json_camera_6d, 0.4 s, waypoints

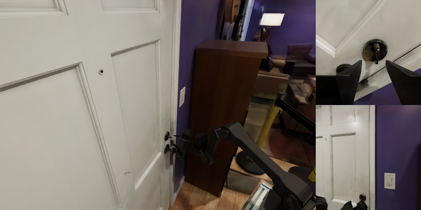R 101 219 968, -80 -21 56, 33 -94 12, 46. Camera 612, -3 -86 -52
{"arm": {"position": [0.101, 0.219, 0.968], "rotation": [-0.497, -0.274, -0.823, 0.325, -0.938, 0.116], "gripper": 0.046}}

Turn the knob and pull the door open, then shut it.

{"arm": {"position": [0.130, 0.263, 0.972], "rotation": [-0.336, -0.814, -0.473, 0.535, -0.579, 0.616], "gripper": 0.076}}
